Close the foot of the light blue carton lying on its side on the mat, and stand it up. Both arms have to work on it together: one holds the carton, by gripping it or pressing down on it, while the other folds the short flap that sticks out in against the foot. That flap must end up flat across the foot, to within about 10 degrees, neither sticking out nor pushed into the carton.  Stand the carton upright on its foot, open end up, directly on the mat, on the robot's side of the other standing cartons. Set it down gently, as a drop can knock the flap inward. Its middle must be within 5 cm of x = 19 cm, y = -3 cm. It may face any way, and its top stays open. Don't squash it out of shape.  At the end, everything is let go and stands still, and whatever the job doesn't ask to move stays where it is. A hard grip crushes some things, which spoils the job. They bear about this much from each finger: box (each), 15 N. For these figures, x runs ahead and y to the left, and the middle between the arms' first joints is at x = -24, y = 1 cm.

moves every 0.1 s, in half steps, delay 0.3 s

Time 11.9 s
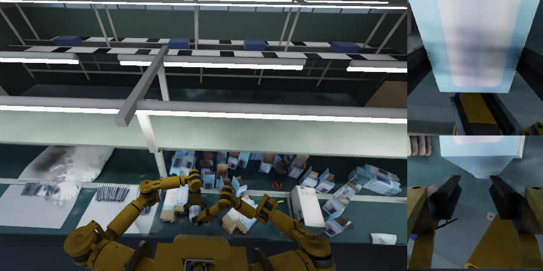C545 R487804341457590502590542508034e586752334 L487808356501597474600501507082e424714357

R500502508500500500495
R500500504500500500495
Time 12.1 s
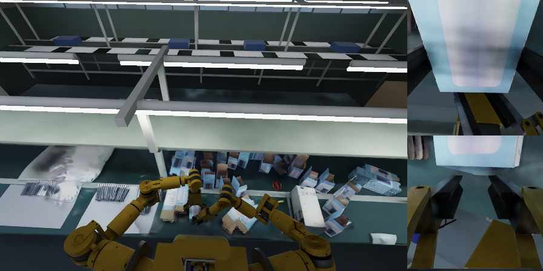C545 R487805343458591502590542508030e586752334 L487808356501597474600501507082e424714357

R500500502500500500495
R500500500500500500495
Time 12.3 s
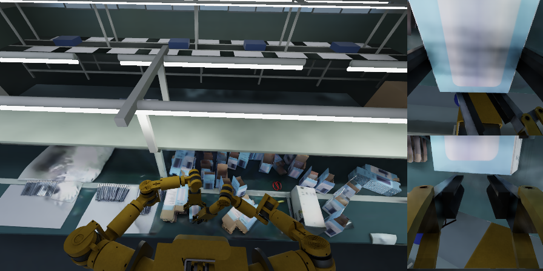C545 R487806343458591502590542508027e587752334 L487808356501597474600501507082e424714357

R506498490500500500495
R509494480500500500495
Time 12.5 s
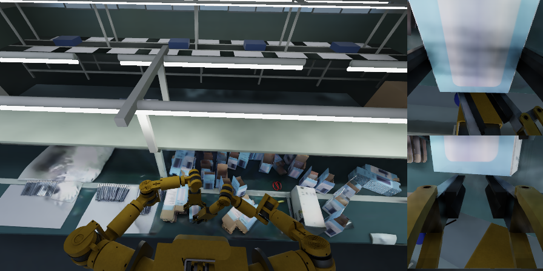C545 R487806343458591502590542508023e587752334 L487808356501597474600501507082e424714357

R513490479500500500495
R515488483500500500495
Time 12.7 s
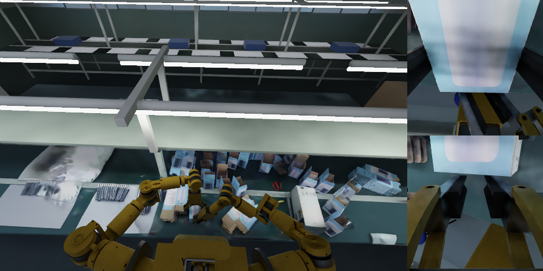C545 R487805343457590502590543508020e587752334 L487808356501597474600501507082e424714357

R508494492500500500495 Le498490504
R508494494500500500495 Le496488504
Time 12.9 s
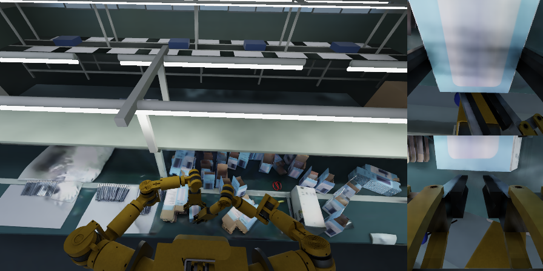C545 R488804342457590502590543508018e587752334 L487808356501597474600501507082e424714357

R514490491500500500495 L498498504
R512490493500500500495
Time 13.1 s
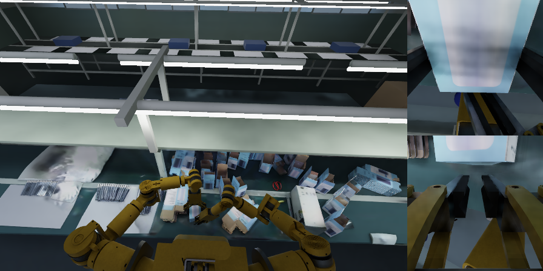C545 R489803341457590502590543507014e588752334 L487808356501597474600501507082e424713357

R514488495500500500495 L504492492502500500500
R518484495500500500495 L507484484504502500500
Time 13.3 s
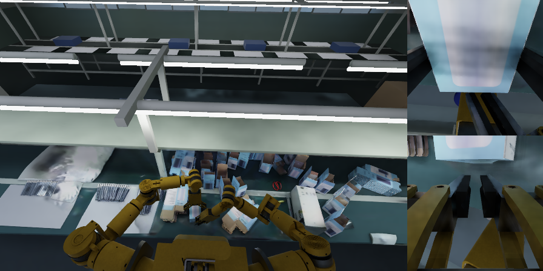C545 R491802339457590502590543508009e588752334 L487808356501597474600501507082e424712358

R520482497 L505478488508506500500
R520482499 L504474494512508499500
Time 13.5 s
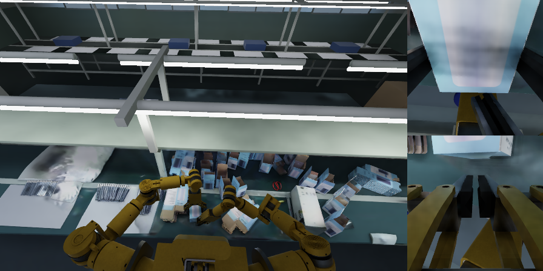C545 R492801338457590502590542508002e589752334 L488807355501597474600501507082e424712358

R520484501 L504472500514508499500
R518486501 L504472502514508501500
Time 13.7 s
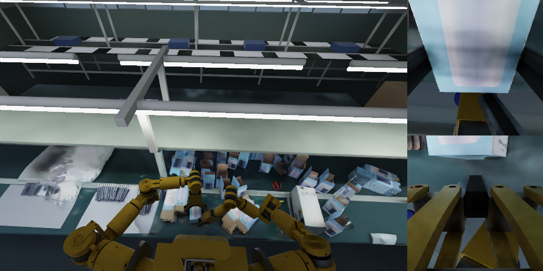C545 R495800337458591501590542508000e590752335 L488805353500597477600501506082e423711358

R510492502 L502484500508506502500
R502496502e507488512 L502494500
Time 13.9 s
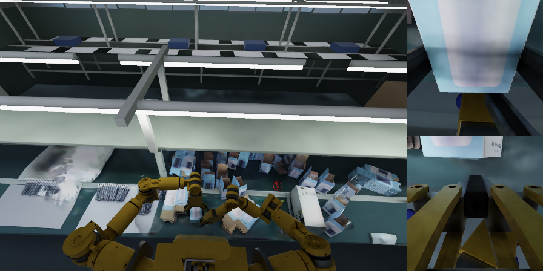C545 R496798337457591501590542508000e591752336 L488803353500598481600501503082e423709359

Re504490510
R502500504
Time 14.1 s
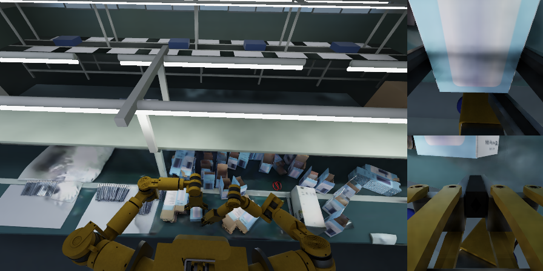C545 R498797337457590501590542508000e592751337 L490800353500599486600500501082e423707359

hold
hold
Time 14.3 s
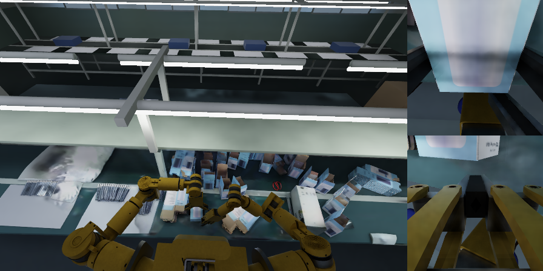C545 R498796337457590502590543507000e593750337 L490800353500599486600500501082e424707359

hold
hold
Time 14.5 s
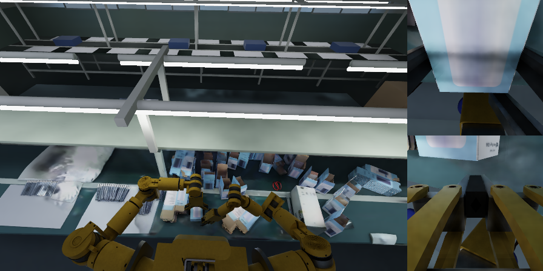C545 R498796337457590502590543507000e593750337 L489800354500599486600501501082e424706359

hold
R512500499 L508498506516506495500
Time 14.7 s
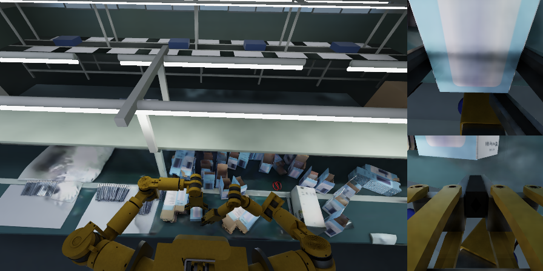C545 R498796337457590502590543507000e593750337 L489800354499599486600501501082e423706359

R524498499 L517498513532510491500
R528498501 L517498511534512490500
R528498503 L516498507534514492500
R526498503 L516500505534514492500
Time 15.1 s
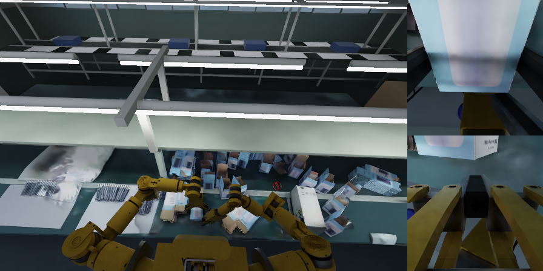C545 R500796337457590502590542508000e595750338 L491800355502600498600498497082e422705360

R526498501 L516500507534514490500
R528498501e531488513 L515502511534514490500
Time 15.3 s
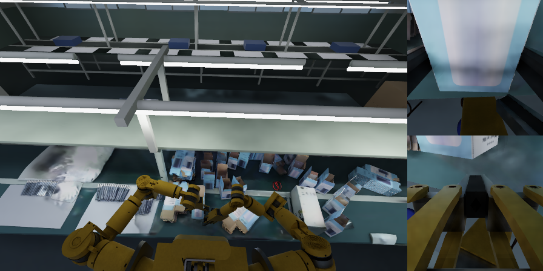C545 R503796337457590502590542508000e597750338 L493800357506599511600495493082e422705360

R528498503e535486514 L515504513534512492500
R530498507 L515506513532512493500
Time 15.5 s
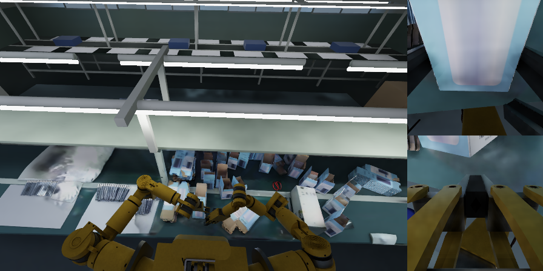C545 R506795337457590502590542508000e600750339 L495799358510597523599492487082e423705360

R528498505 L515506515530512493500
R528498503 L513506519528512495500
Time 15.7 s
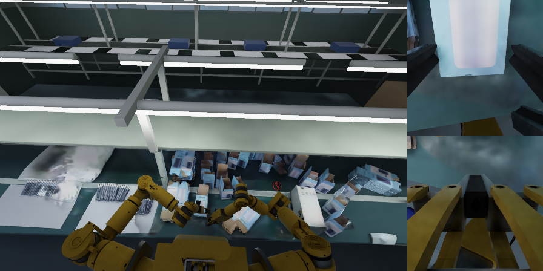C545 R508795337457590501590543507000e602750339 L497799360514593533598491484081e423705359

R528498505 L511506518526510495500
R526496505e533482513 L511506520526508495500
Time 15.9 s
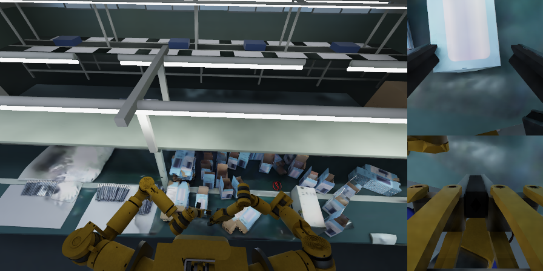C545 R512795337457590501590542508000e606749340 L499799363520587546597490477081e426707358

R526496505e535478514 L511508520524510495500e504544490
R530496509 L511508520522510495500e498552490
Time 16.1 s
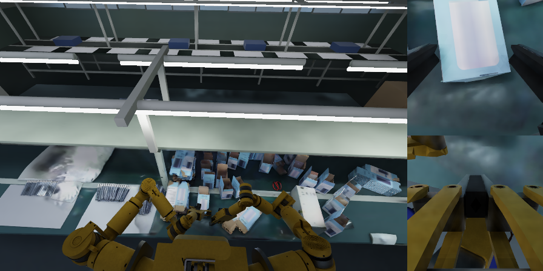C545 R514794338457590502590543508000e609748341 L501799365524581553596490473081e427709357

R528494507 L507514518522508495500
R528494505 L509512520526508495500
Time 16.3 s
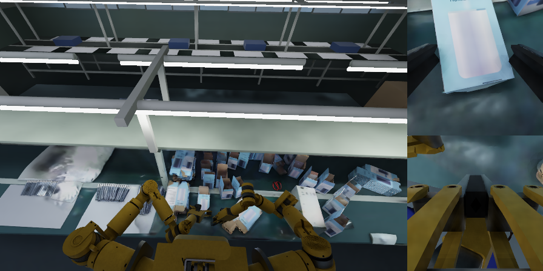C545 R517794338457590501590543507000e612747342 L503799368528575560594490468081e428713355

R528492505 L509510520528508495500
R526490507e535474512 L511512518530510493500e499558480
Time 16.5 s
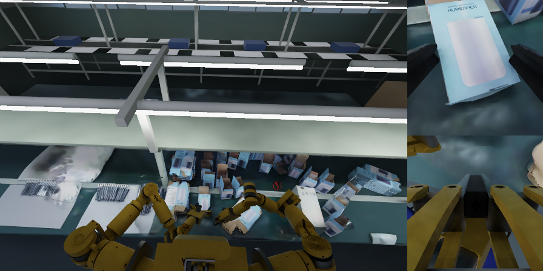C545 R520794337458591501590542508000e615746342 L504800370532568566593491464081e428717354

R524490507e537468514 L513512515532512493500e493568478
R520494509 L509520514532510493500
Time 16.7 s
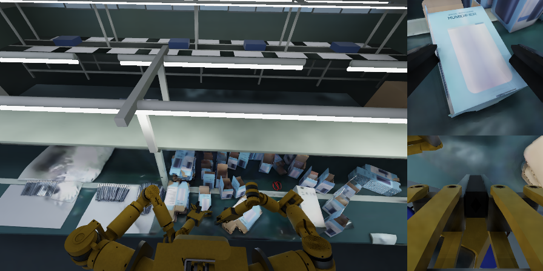C545 R523793338457590501590542508000e618745343 L505800373536559572592492461081e429722352

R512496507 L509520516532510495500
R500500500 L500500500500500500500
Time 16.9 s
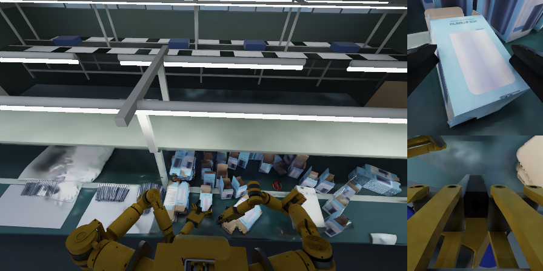C545 R525791339457590501590543507000e622743344 L508799375542548577589493456082e429726351

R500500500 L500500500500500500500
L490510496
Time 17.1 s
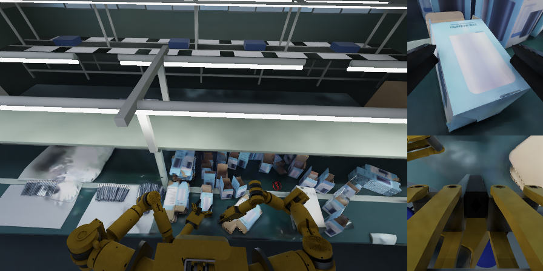C545 R527791339458591501590542507000e623741344 L510798377546537581588493453081e430730349

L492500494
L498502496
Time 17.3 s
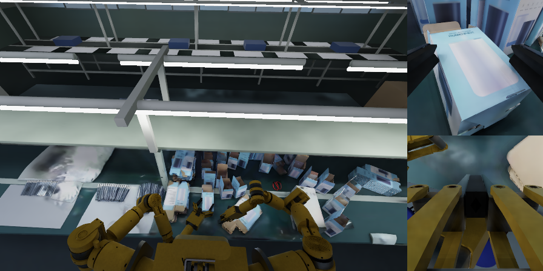C545 R527791339458591501590542507000e623741344 L510798377546537581588493453081e430731348

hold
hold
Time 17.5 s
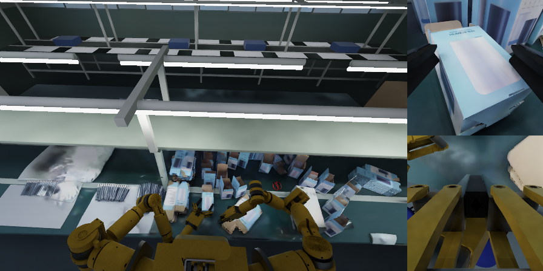C545 R527791339458591502590542507000e623741344 L509798377546537581588494453081e430731348

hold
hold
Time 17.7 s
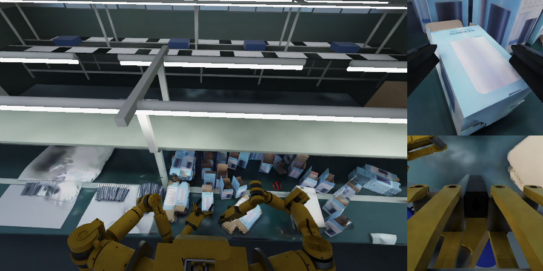C545 R527791339458591502590542507000e623741344 L509798377546537581588494453081e430731348

R500500500500500500540 L498488500500500500514
R500500500500500500540 L498476500500500500509
R500500500500500500540 L498474502500500500507
R500500500500500500540e510484508 L494472502e480504509
